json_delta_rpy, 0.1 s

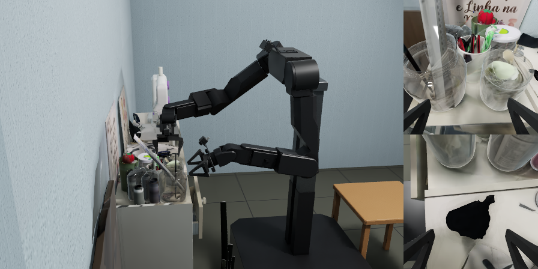R 529 -12 53, 4 51 -86, 100 -9 0, 93. L 443 223 90, 93 -1 -36, -1 -100 1, 99. Camera 565 1784 804, -10 -93 -34, -99 11 0

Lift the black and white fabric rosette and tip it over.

{"right": {"position": {"x": -0.1, "y": 2.1, "z": -3.2}}}
